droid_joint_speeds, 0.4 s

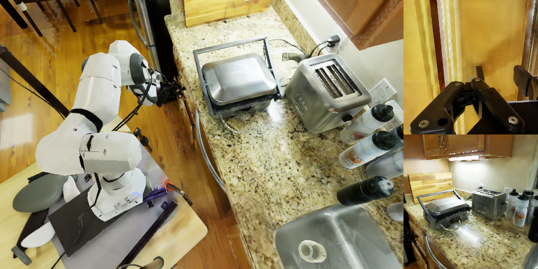R joints 52 84 -3 -73 -90 128 64, 532 382 -257, 78 -32 -53, -49 20 -85, 40. Camera 90 -339 871, 27 33 -90, 77 -64 0

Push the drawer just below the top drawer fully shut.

[-0.02, -0.01, -0.01, 0.00, 0.00, 0.02, -0.02, 0.53]
